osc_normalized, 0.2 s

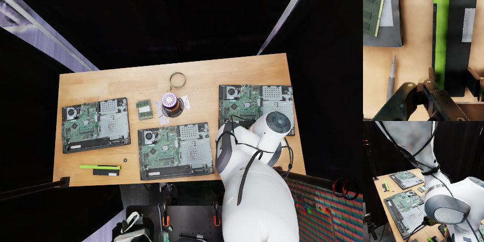R 483 -171 16, -15 -3 -99, 97 19 -16, 46. Camera 424 58 861, 16 10 -98, 13 -99 -8

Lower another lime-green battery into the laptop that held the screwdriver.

[-0.009, 0.013, 0.242, 0.000, 0.000, 0.000, 0.32]
